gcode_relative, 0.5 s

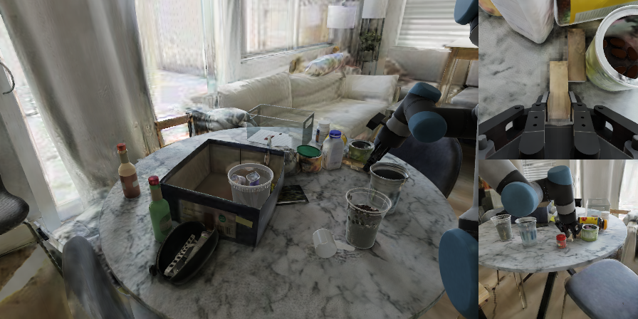R 548 -361 29, 37 9 -93, 22 -97 -1, 22. Camera 107 520 520, 71 -53 -46, -61 -79 -3

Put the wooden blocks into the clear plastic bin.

G91 G1 X-5.5 Y-3.4 Z97.5 A0.0 B0.0 C0.0 S0.3
